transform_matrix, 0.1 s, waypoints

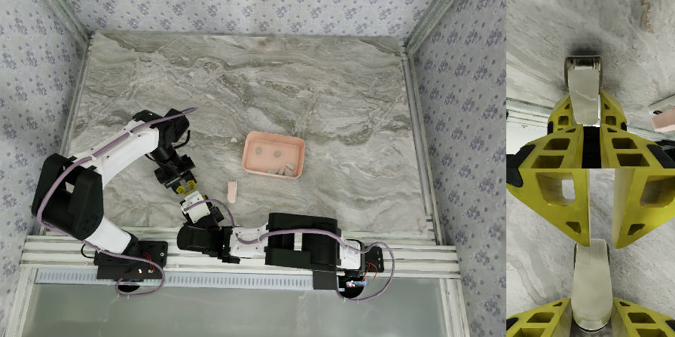R 147 136 15, 72 47 -51, 56 -83 2, 26. L 179 151 64, -40 -28 -87, 56 -83 1, 9. Camera -31 -37 909, 31 0 -95, 3 -100 0
right matrix: 0.420 0.556 0.717 0.147 0.297 -0.831 0.471 0.136 0.858 0.015 -0.514 0.015; gripper: 0.026
left matrix: 0.729 0.556 -0.400 0.179 0.483 -0.831 -0.275 0.151 -0.485 0.008 -0.874 0.064; gripper: 0.009

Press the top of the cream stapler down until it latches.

right matrix: 0.418 0.557 0.717 0.147 0.292 -0.830 0.475 0.121 0.860 0.011 -0.510 0.040; gripper: 0.000
left matrix: 0.923 0.301 -0.240 0.213 0.274 -0.951 -0.143 0.227 -0.272 0.066 -0.960 0.097
